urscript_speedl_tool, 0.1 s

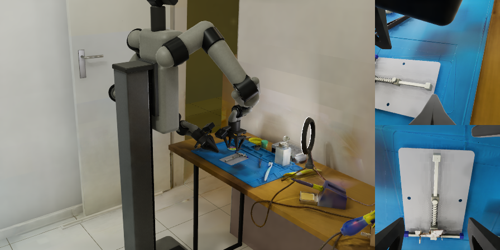R 215 773 1814, 0 100 0, -68 0 74, 56. L 136 779 1787, 75 54 -39, -58 25 -78, 0. Base. Camera 837, 0 34 94, 100 0 0

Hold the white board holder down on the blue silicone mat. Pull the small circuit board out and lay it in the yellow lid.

speedl(in_tool([0.000, 0.000, 0.000, 0.00, 0.00, 0.00]), a=5) # right
rq_move(96) # right
speedl(in_tool([0.000, 0.000, 0.000, 0.00, 0.00, 0.00]), a=5) # left
rq_move(255) # left
set_base([0.050, -0.004, 0.00])
